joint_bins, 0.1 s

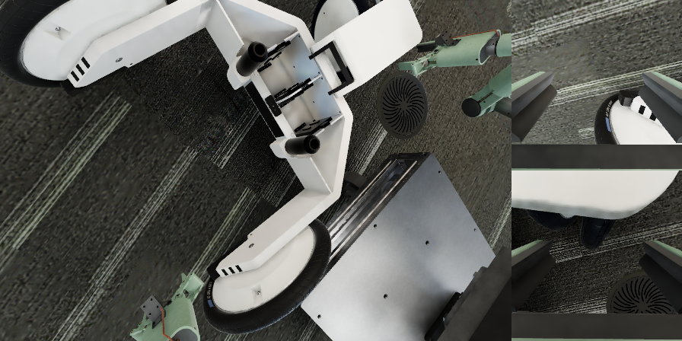R joints 116 -72 -65 -119 25 134 6, 408 -450 282, 28 0 -96, 0 -100 0, 75. L joints 51 70 -78 -109 -48 132 -49, 408 450 291, 0 0 -100, -1 -100 0, 75. Camera 624 264 873, -24 -22 -94, -62 -71 33

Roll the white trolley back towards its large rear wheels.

128 128 128 128 128 128 128 255 128 127 129 128 127 127 127 255
